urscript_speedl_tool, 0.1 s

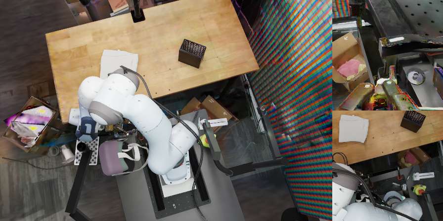R -199 1423 277, 83 55 -10, -7 -6 -100, 49. Camera 1422, 0 97 26, 100 0 0

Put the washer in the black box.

speedl(in_tool([-0.007, 0.007, 0.024, 0.00, 0.00, 0.00]), a=5)
rq_move(116)
